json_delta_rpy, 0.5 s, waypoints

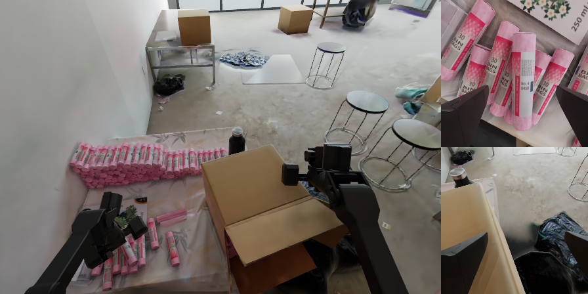R 356 -292 296, 80 -2 -60, -3 -100 -1, 86. L 203 319 74, 9 8 -99, 63 -77 0, 72. Camera -61 -25 819, 71 1 -71, 0 -100 -1

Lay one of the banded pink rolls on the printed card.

{"right": {"position": {"x": -0.2, "y": 0.0, "z": 0.7}, "rotation": {"roll": 0.0, "pitch": -0.1, "yaw": 0.0}}, "left": {"position": {"x": 3.4, "y": -1.5, "z": -18.7}, "rotation": {"roll": -0.4, "pitch": 0.1, "yaw": 0.0}, "grip": 0.50}}
